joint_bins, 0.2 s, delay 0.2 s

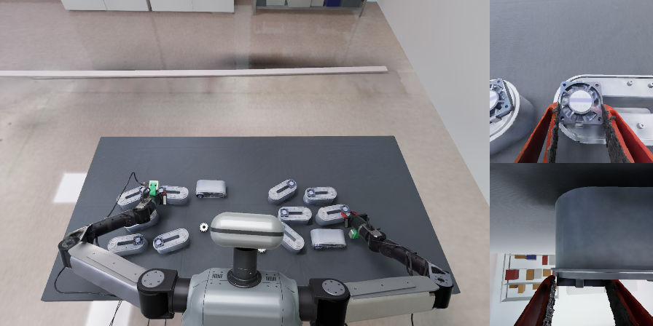R joints 3 98 -71 -101 -17 -87, 450 -475 95, 78 21 -59, -25 97 1, 38. L joints -11 111 -67 81 44 -83, 499 425 88, 78 -1 -63, -2 -100 -2, 39. Camera -129 7 1303, 57 1 -82, 5 -100 2

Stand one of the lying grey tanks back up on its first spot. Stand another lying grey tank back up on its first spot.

127 129 126 123 128 133 0 129 128 127 129 128 127 0
